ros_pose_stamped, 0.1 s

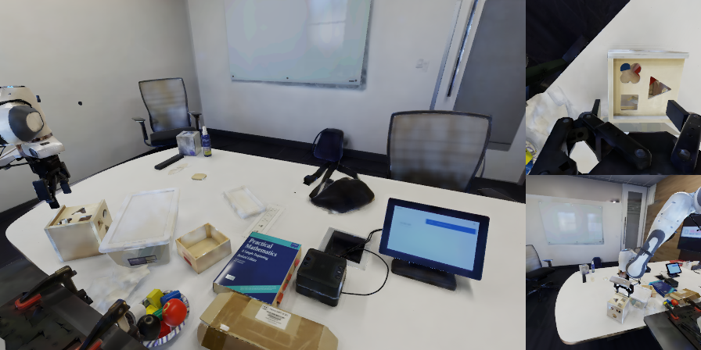R 361 363 214, 0 0 -100, 75 67 0, 87. Camera 47 -533 647, 78 42 -46, 47 -88 -3
pose: {position: {x: 0.3605, y: 0.3634, z: 0.2143}, orientation: {x: -0.409, y: -0.913, z: 0.000, w: 0.001}}
gripper: {position: 0.0870}

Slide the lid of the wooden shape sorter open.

pose: {position: {x: 0.3607, y: 0.3612, z: 0.2001}, orientation: {x: -0.405, y: -0.914, z: 0.000, w: 0.001}}
gripper: {position: 0.0476}
